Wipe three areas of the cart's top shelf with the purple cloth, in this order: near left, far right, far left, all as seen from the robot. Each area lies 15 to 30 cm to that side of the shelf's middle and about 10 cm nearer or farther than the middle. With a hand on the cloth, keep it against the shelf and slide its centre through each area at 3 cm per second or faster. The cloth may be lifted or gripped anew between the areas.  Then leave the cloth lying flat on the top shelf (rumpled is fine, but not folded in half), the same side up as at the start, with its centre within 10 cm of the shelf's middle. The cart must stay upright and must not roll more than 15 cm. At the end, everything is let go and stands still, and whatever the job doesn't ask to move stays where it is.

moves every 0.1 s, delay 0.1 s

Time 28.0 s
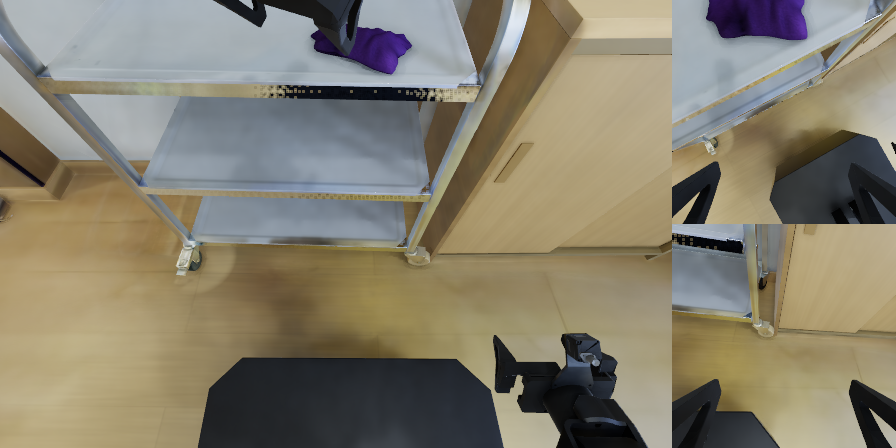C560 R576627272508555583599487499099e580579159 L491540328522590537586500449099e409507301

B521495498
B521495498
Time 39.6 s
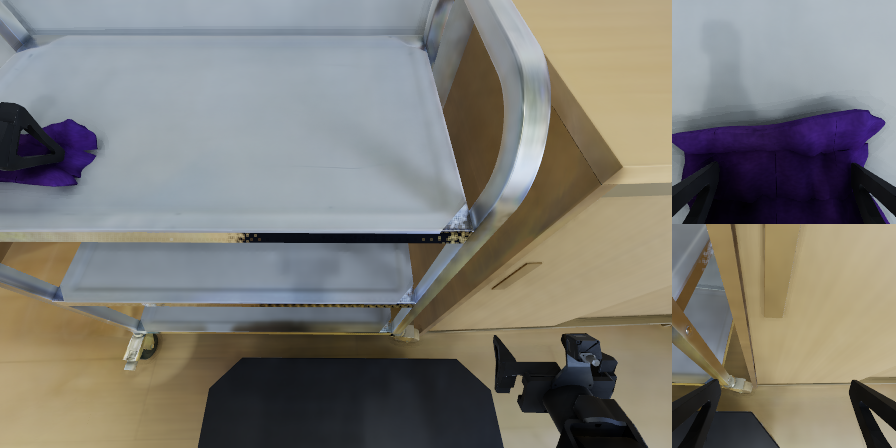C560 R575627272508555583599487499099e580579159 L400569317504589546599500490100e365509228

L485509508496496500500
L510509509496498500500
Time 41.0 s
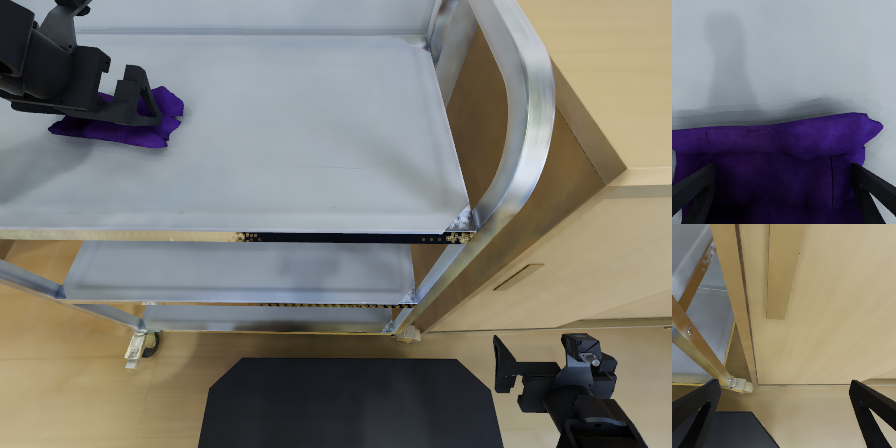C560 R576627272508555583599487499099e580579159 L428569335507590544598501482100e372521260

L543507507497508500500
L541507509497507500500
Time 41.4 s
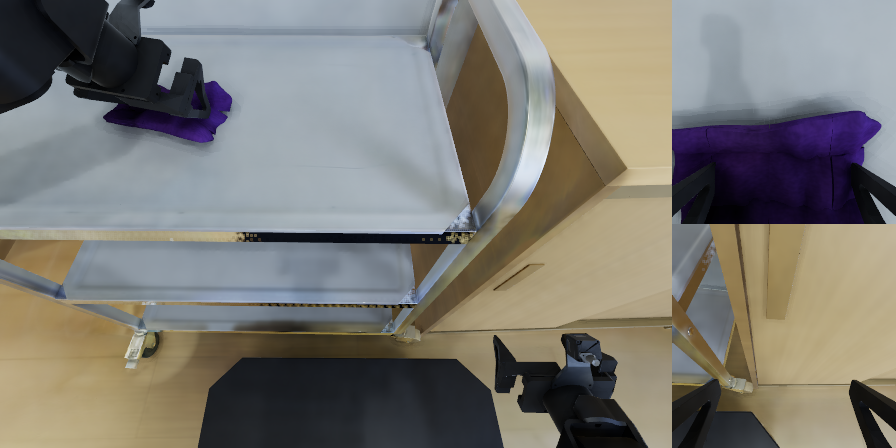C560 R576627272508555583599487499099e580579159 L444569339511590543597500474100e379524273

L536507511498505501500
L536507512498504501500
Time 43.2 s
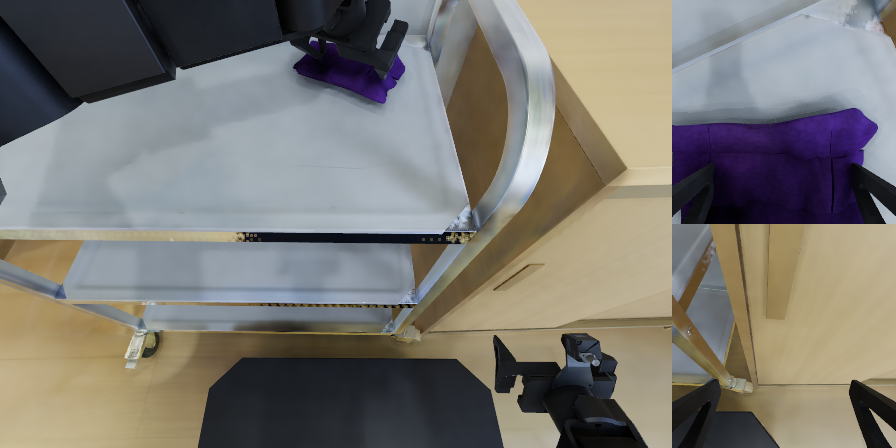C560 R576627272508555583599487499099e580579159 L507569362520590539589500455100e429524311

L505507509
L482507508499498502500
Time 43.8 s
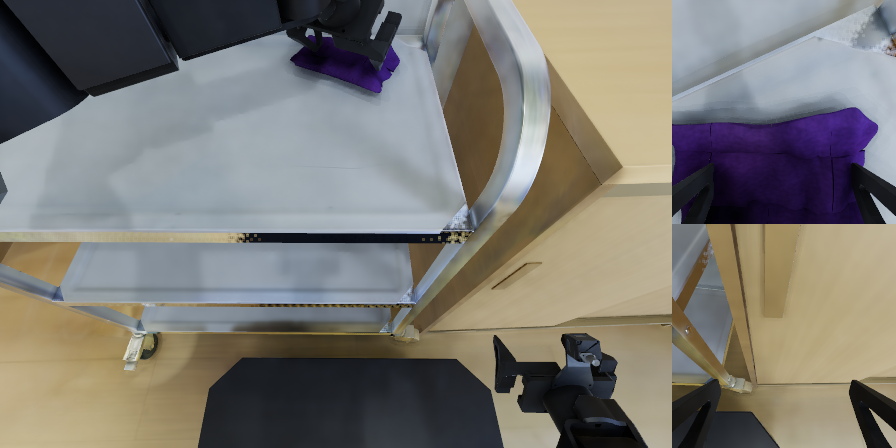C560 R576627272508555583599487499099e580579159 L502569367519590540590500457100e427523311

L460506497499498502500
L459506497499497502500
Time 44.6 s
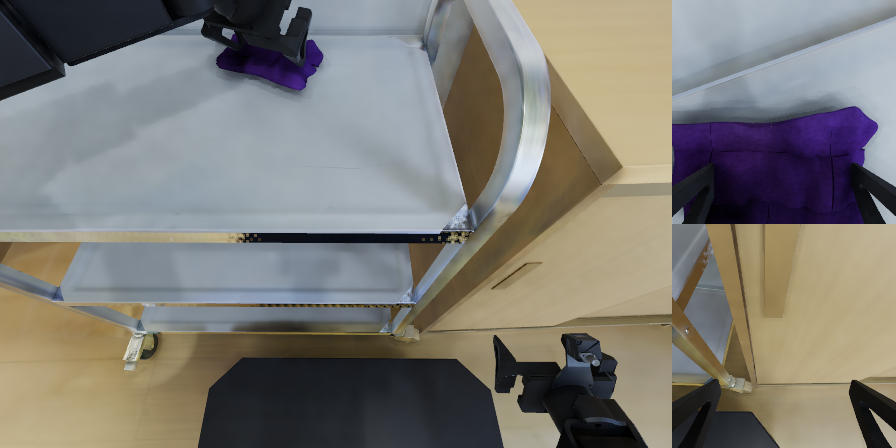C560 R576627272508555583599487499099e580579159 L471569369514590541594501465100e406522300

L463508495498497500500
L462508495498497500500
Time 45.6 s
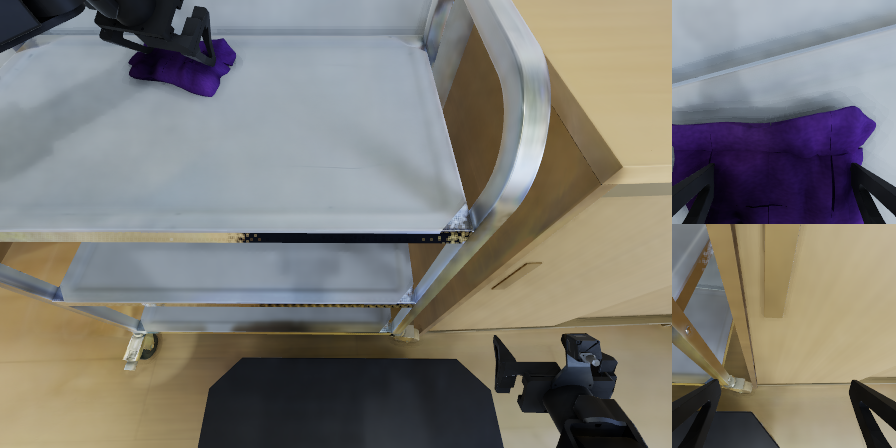C560 R576627272508555583599487499099e580579159 L437569368512590542596500473100e387521284

L454508498498494501500
L454508497498494501500
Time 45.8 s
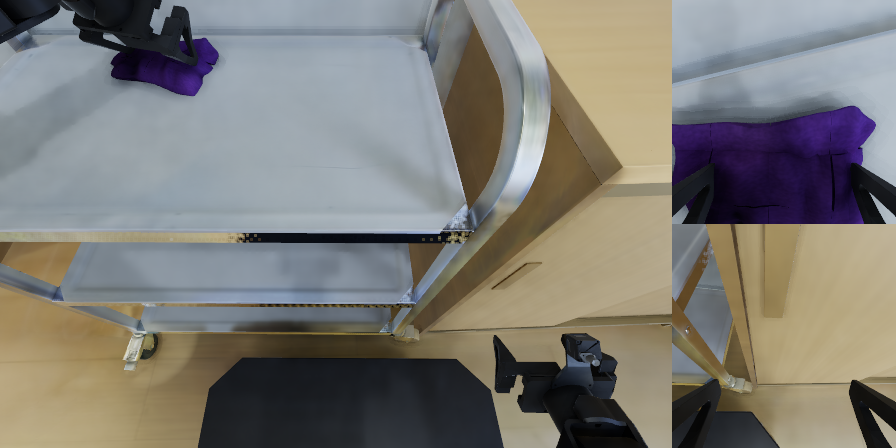C560 R576627272508555583599487499099e580579159 L429569368511590543597501475100e384521281

L454508497498494500500
L453508497498494500500
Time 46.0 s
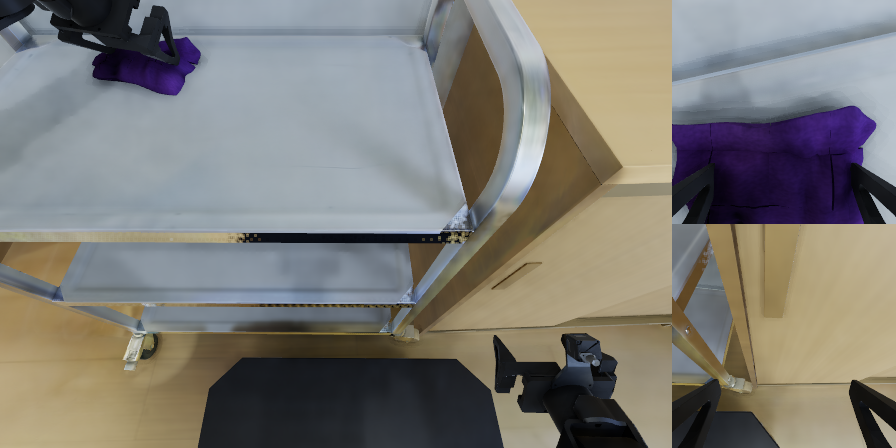C560 R576627272508555583599487499099e580579159 L422569368510590543597501477100e382521278

L453508497498494500500
L454508496498494500500
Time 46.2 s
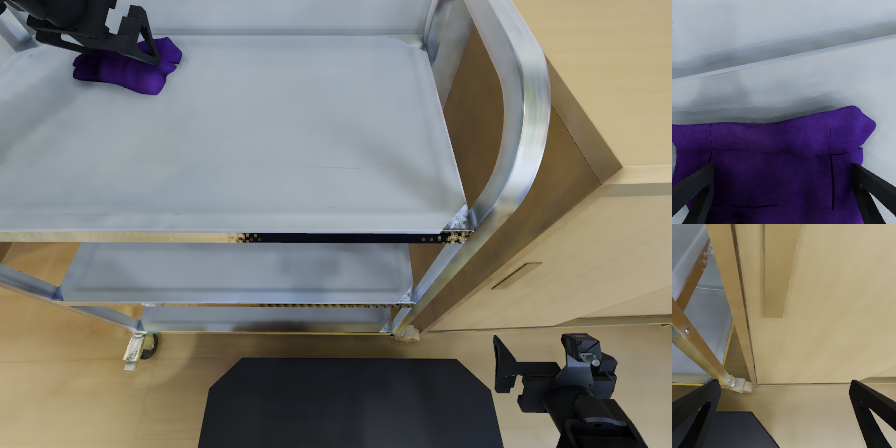C560 R576627272508555583599487499099e580579159 L414569368509590543598501479100e380520275

L454508495498494500500
L454508495498494500500e492506487
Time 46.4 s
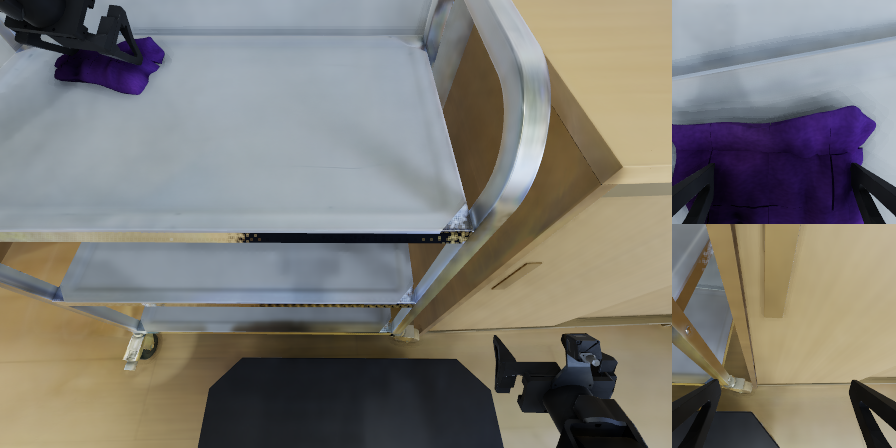C560 R576627272508555583599487499099e580579159 L407569368508590543598501481100e378520273

L457508491498494500500e491507485
L460509487498494500500
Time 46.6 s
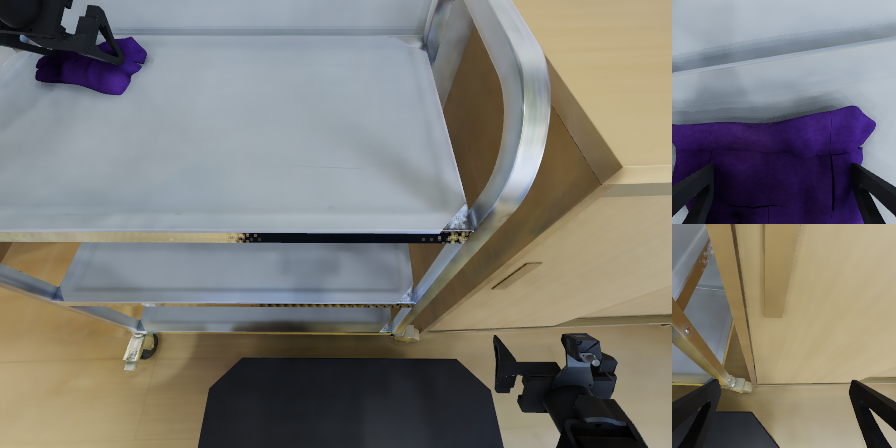C560 R576627272508555583599487499099e580579159 L400569368508590543598500483100e377520271

L487508484498497501500
L513508483
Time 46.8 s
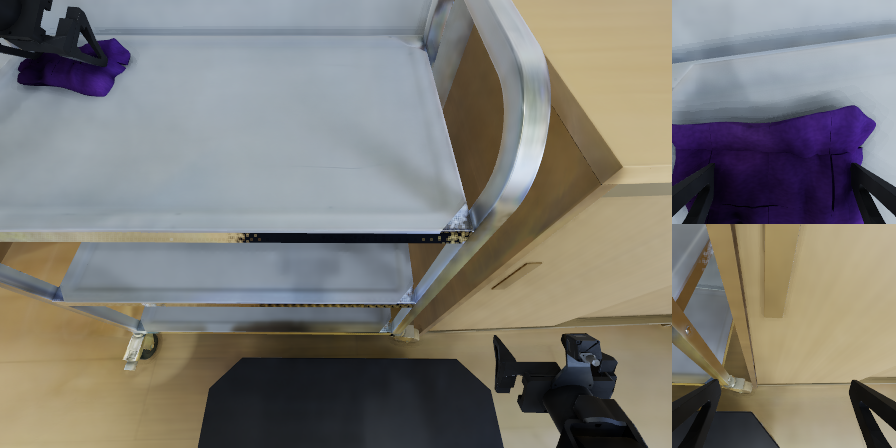C560 R575627272508555583599487499099e580579159 L394569366506590544599500487100e375521268

L528508485498504500500
L538508486498507500500
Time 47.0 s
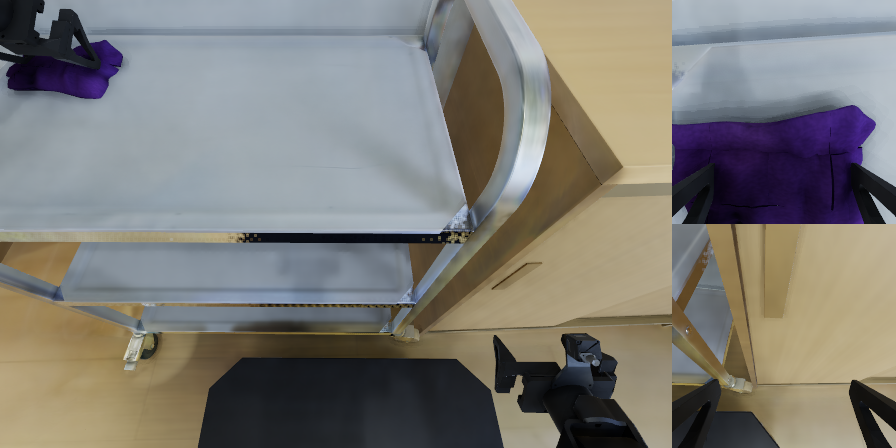C560 R575627272508555583599487499099e580579159 L395569364504590544600500490100e374521267

L539508487498505500500
L547508486498507500500
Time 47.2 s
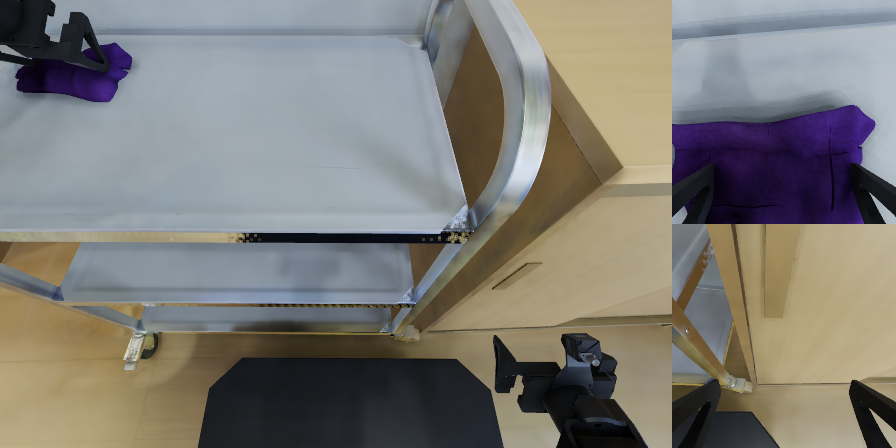C560 R575627272508555583599487499099e580579159 L399569362504590544599500489100e374521266

L548507486498507500500
L551508486498508500500
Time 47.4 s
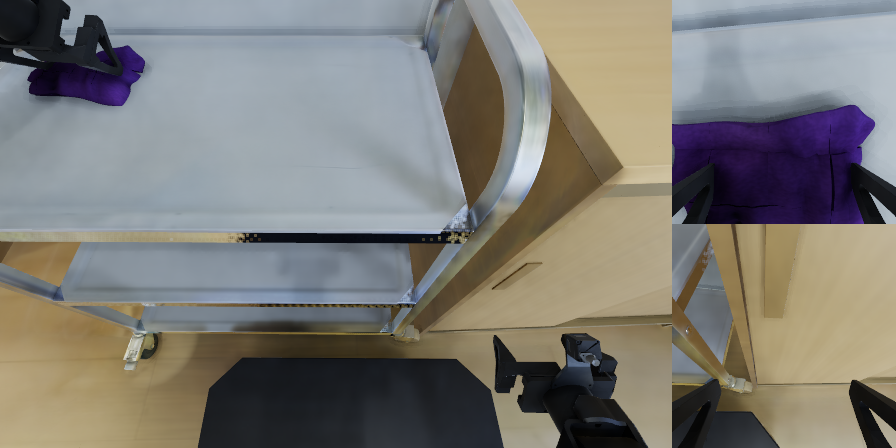C560 R576627272508555583599487499099e580579159 L405569360505590543599500488100e374521267

L552508486499508501500
L550508484498508501500
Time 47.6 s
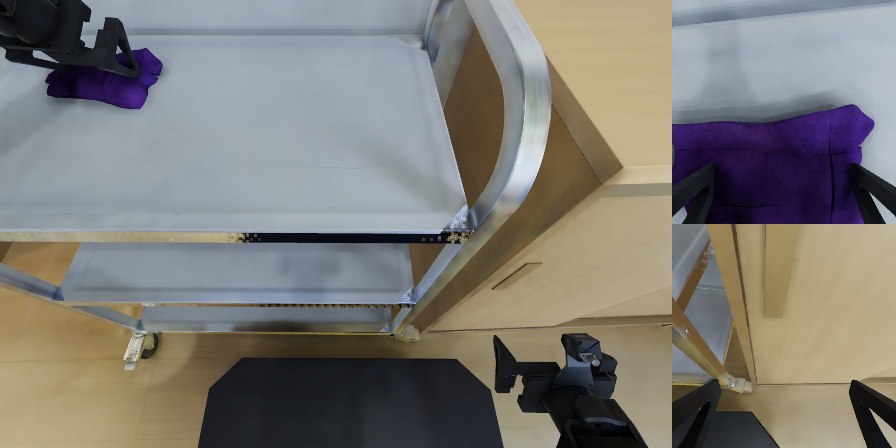C560 R576627272508555583599487499099e580579159 L413569359506590544599500486100e375522268

L550508482498509500500
L548508482498508500500e508511512
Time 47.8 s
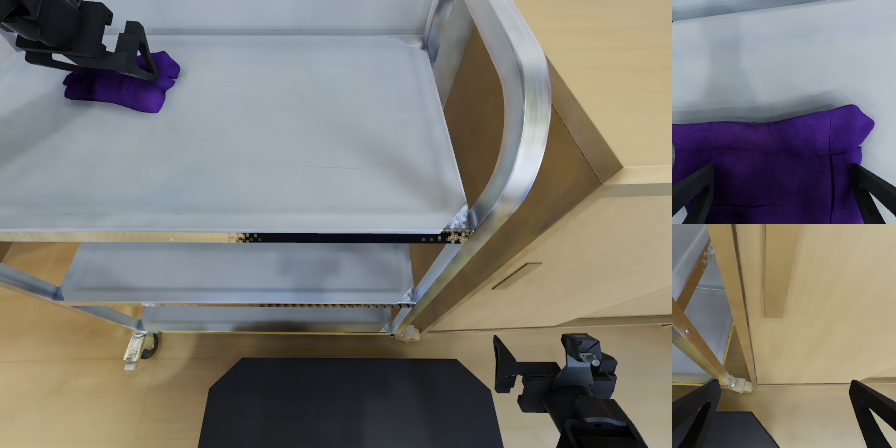C560 R576627272508555583599487499099e580579159 L420569357507590543599501484100e376523270

L547508480498507500500e508511513
L547507480498508499500
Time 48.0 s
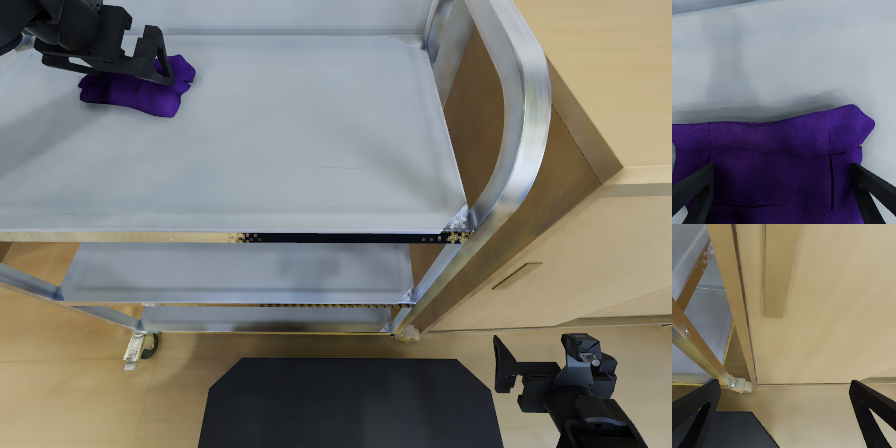C560 R576627272508555583599487499099e580579159 L427569354507590543598501482100e378524272

L543507481498508500500
L533507485499506500500
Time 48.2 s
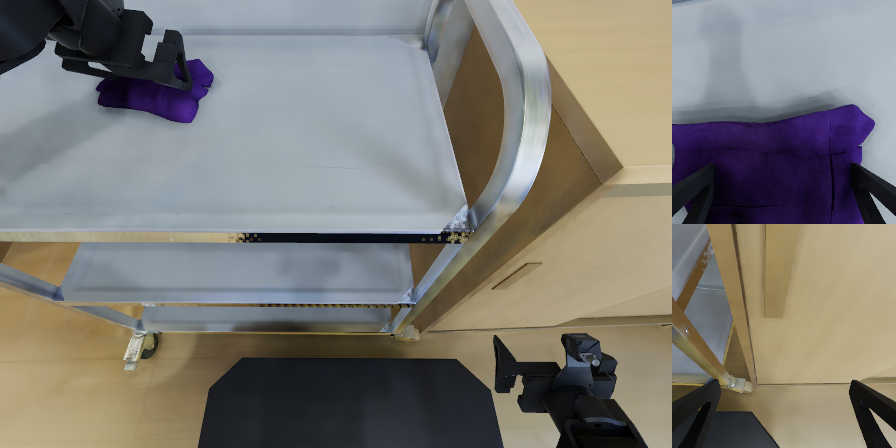C560 R576627272508555583599487499099e580579159 L434569352509590543598500479100e379525274

L527506485498506500500
L523506486498505501500
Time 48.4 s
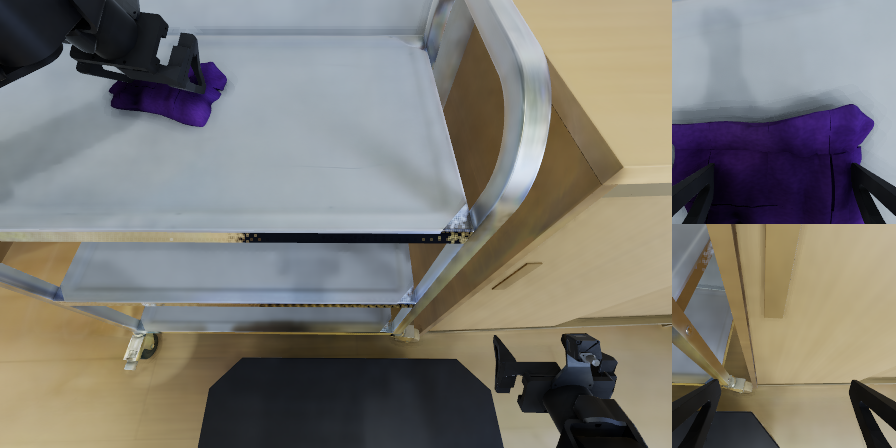C560 R576627272508555583599487499099e580579159 L439569350510590543597500478100e380526276

L522506487499505501500
L521506488498505500500
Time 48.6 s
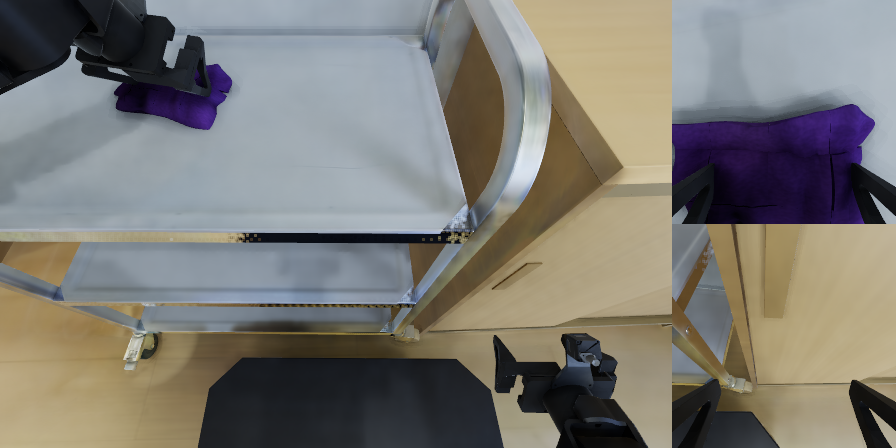C560 R576627272508555583599487499099e580579159 L441569349510590543597501477100e381526276

L518505489498505500500e504495507
L516505490499504501500e504493506
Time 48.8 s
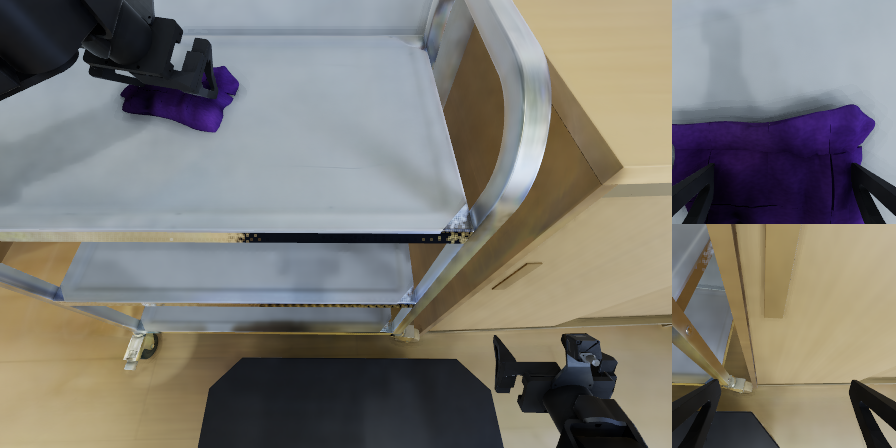C560 R576627272508555583599487499099e580579159 L443569348511590543597500476100e381526277

L515504489498504501500
L516504489498504501500
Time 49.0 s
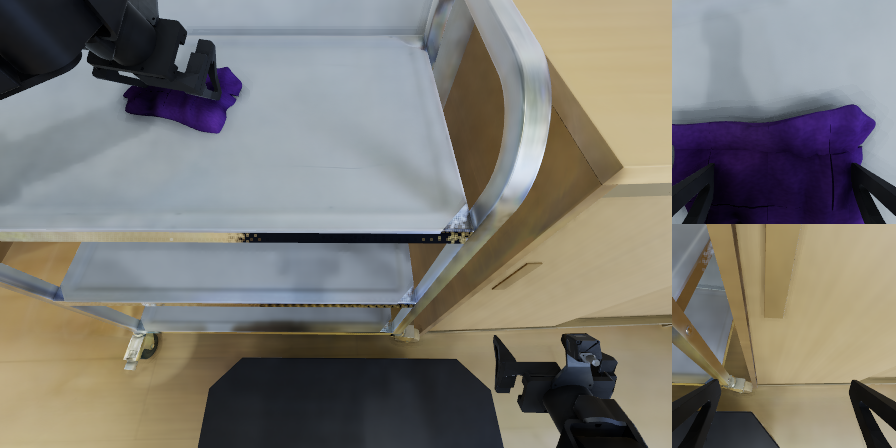C560 R576627272508555583599487499099e580579159 L444569348510590543597500476100e382524278

L516504490499504500500
L514504491499505500500
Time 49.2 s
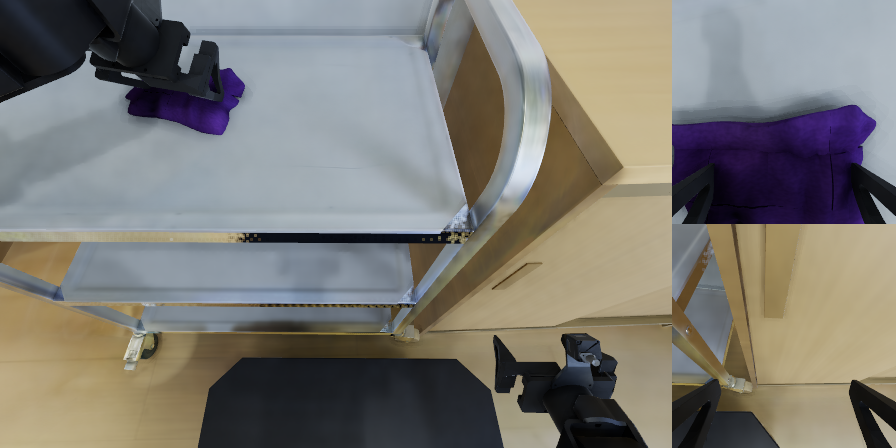C560 R576627272508555583599487499099e580579159 L446569347510590542597500476100e382524279

L510504493499504501500
L508504494499503501500
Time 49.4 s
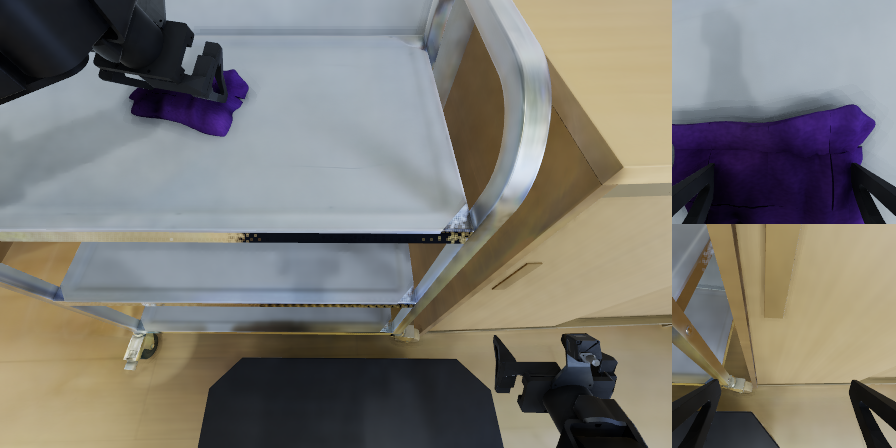C560 R576627272508555583599487499099e580579159 L447569346511590542597500475100e382524279

L508504493499503500500
L508504493499503500500
L508504494499503501500
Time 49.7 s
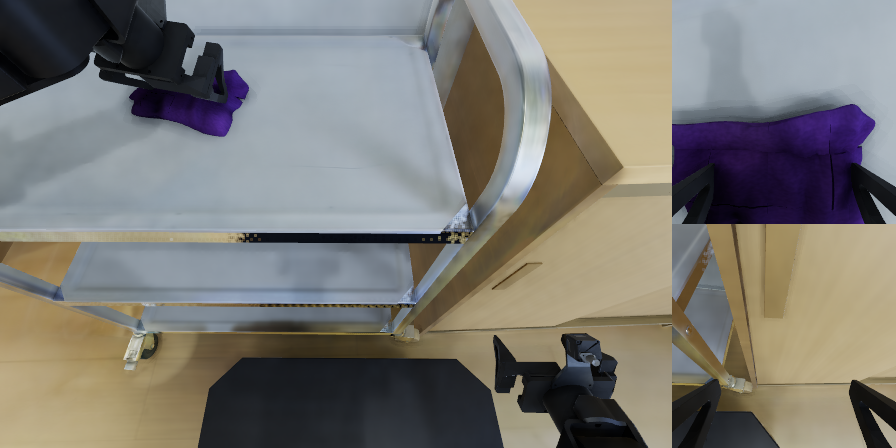C560 R576627272508555583599487499099e580579159 L447569346511590542597500474100e383524279

L506504495
L504504496
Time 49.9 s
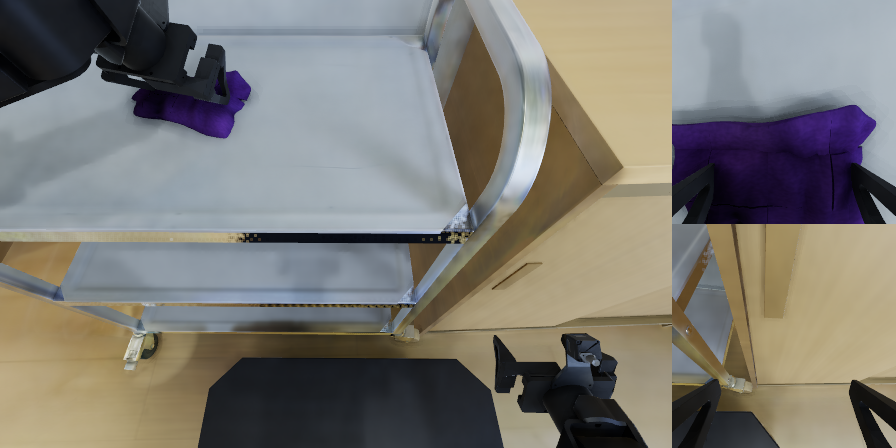C560 R576627272508555583599487499099e580579159 L448569346511590542596501473100e383524279

L502504497
L502503497
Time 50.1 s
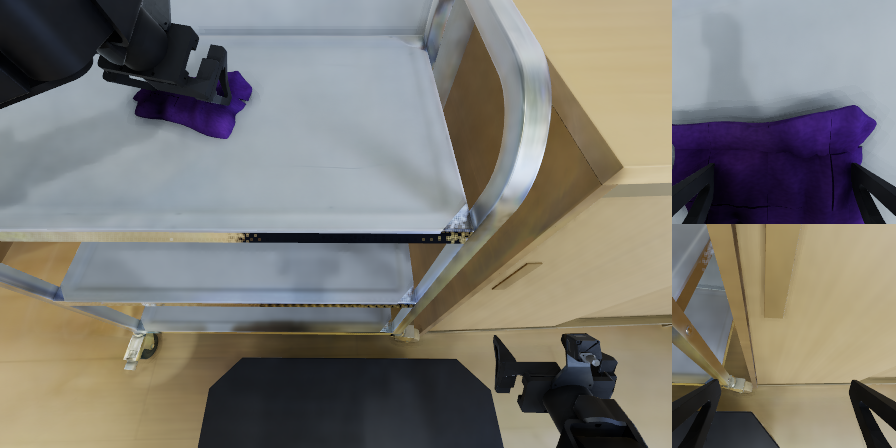C560 R576627272508555583599487499099e580579159 L448569345511590542596501473100e383524279

L502503498
L502503498
L501503498
L501503498
L501503498
L501503498
L501503498
L501503498
L501503498
L501481496
L501458495
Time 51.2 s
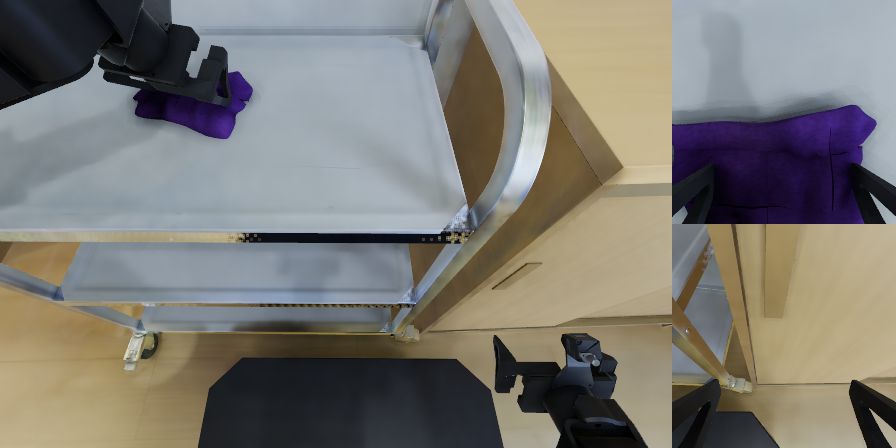C560 R576627272508555583599487499099e580579159 L448569344511591541596501472100e383524279

L501440495
L499431496505499498500
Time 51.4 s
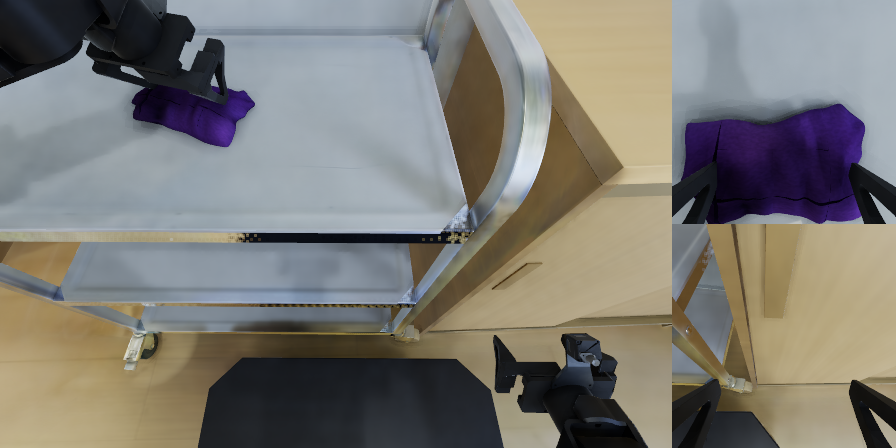C560 R576627272508555583599487499099e580579159 L449564342510593536596501471100e383520280

L498434488505499498500e493461487
L496435483506499498500e492460483
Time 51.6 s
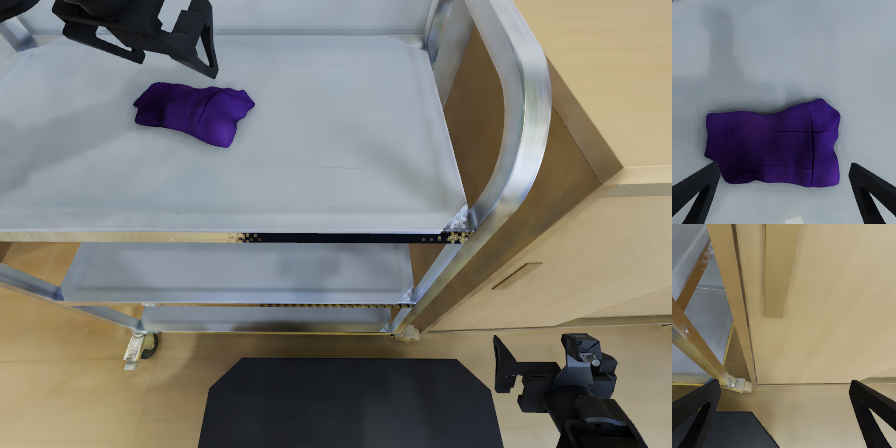C560 R576627272508555583599487499099e580579159 L450553339511593536596500471100e383514279

L492456490506499500500
L494483498504499499500
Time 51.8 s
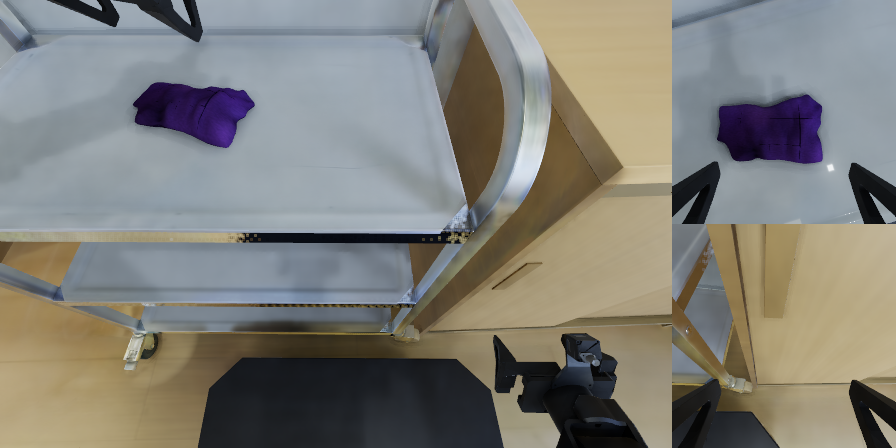C560 R576627272508555583599487499099e580579159 L450541336512591539595500470100e382507277

L497495501
L497495501
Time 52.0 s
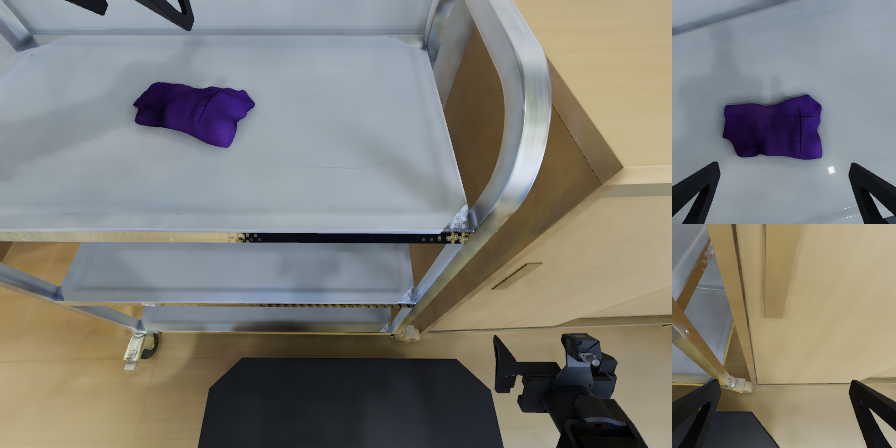C560 R576627272508555583599487499099e580579159 L450540335512591540596501470100e381506276

L497495501
L497495501
L497495501
L497497501
L499497501
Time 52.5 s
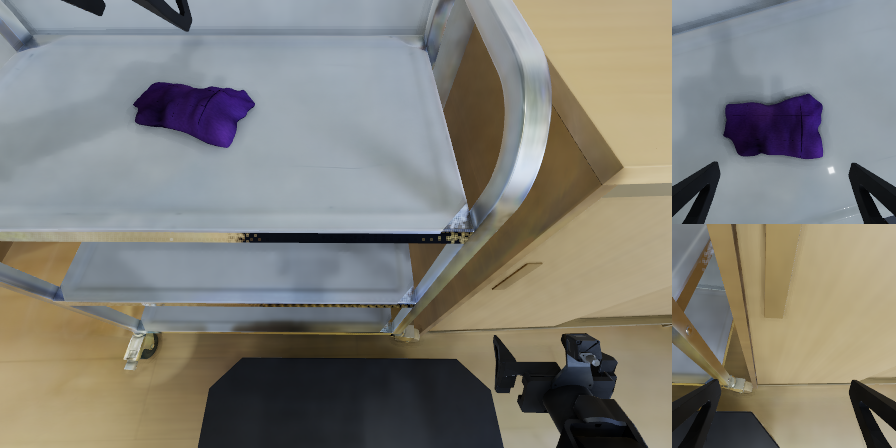C560 R576627272508555583599487499099e580579159 L449540335511591540596501471100e381506276

L499497501
L500498501
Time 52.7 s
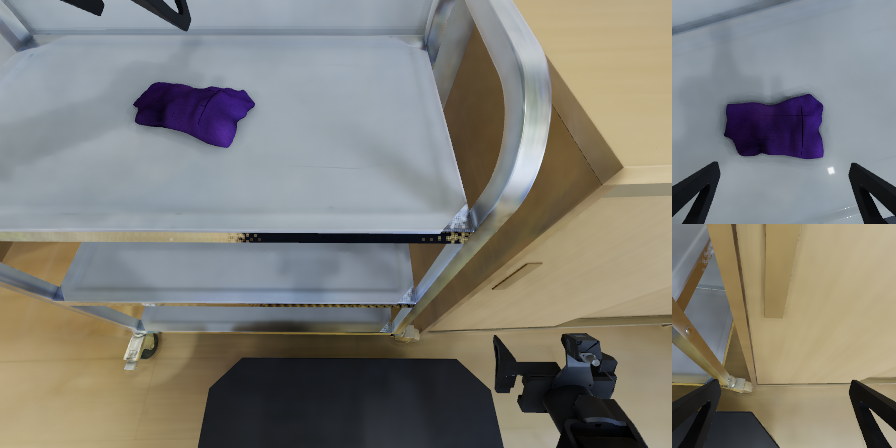C560 R576627272508555583599487499099e580579159 L449540335512591540596501471100e381506275

hold
hold
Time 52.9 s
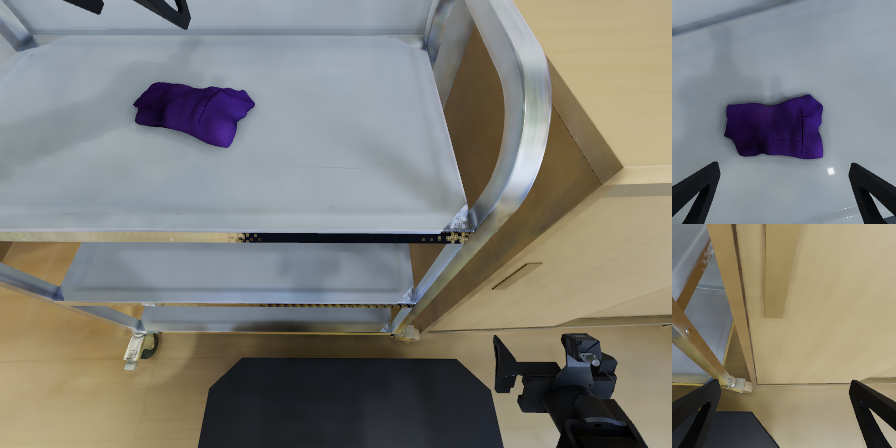C560 R576627272508555583599487499099e580579159 L449539335512591540596500471100e381506275

hold
hold
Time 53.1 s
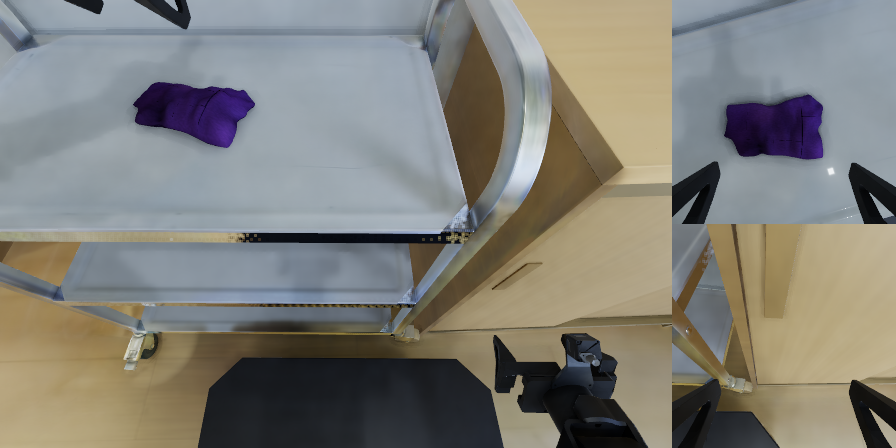C560 R576627272508555583599487499099e580579159 L449539335512591540596500471100e381506275

hold
hold
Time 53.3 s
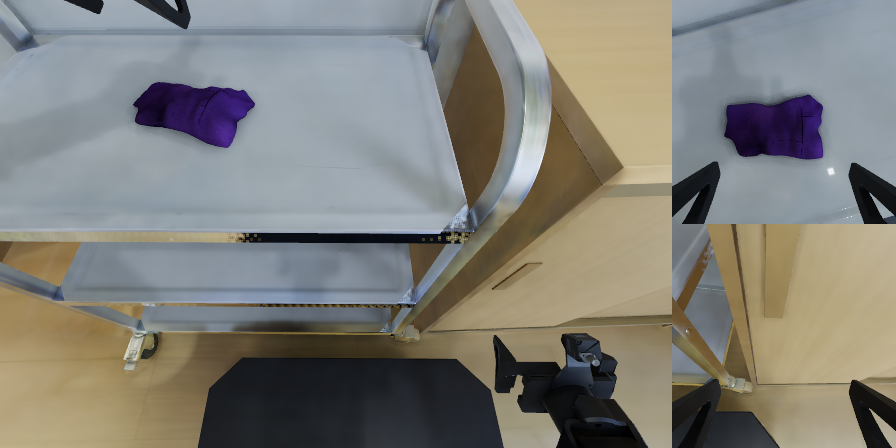C560 R576627272508555583599487499099e580579159 L449539336512591540596500471100e381506275

hold
hold
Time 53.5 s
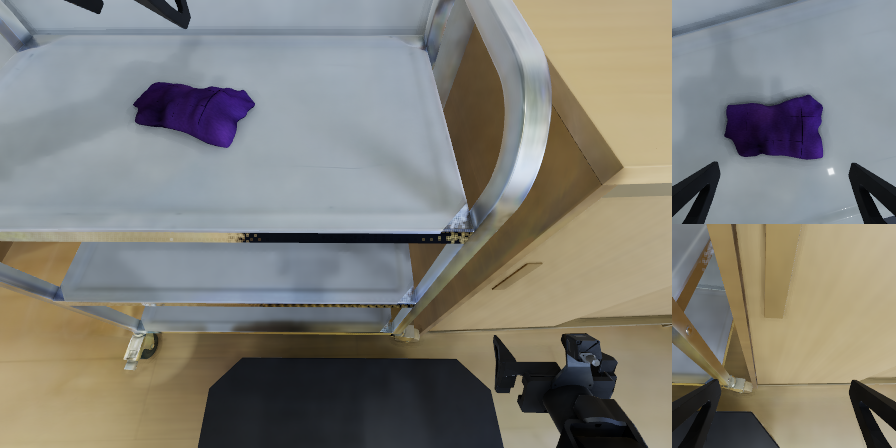C560 R576627272508555583599487499099e580579159 L449539336512591540596500471100e381506275

hold
hold
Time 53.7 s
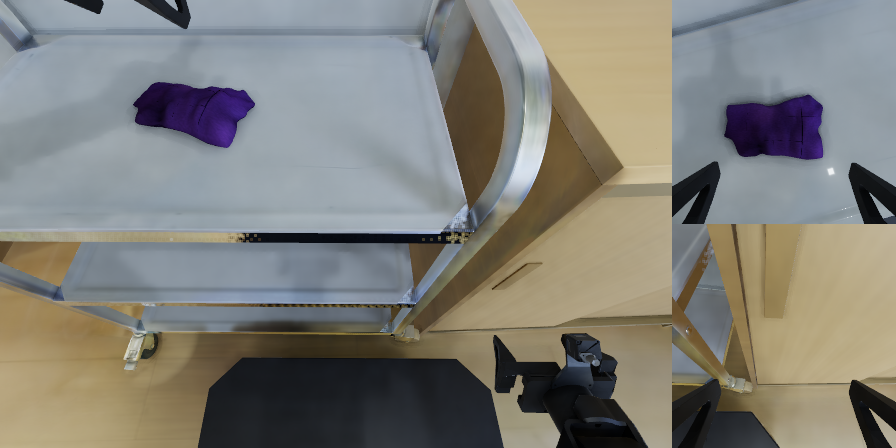C560 R576627272508555583599487499099e580579159 L449539336512591540596500471100e381506275

hold
hold
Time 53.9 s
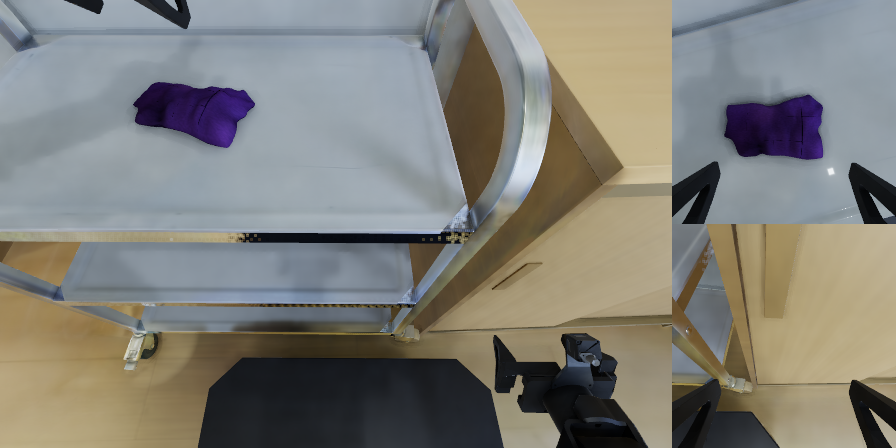C560 R576627272508555583599487499099e580579159 L449539336512591540596500471100e381506275

done
